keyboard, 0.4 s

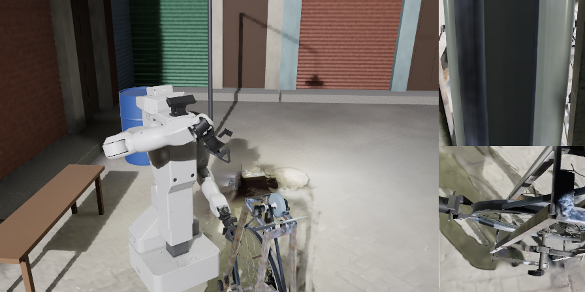R 18 677 1690, 49 83 27, 48 0 -88, 89. L 98 1277 1894, 34 36 -87, -93 1 -36, 40. Base. Head 0 41. Camera 1840, 0 34 94, 100 0 0

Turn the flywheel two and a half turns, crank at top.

L> d8 r49 s19 i9 j4 x7
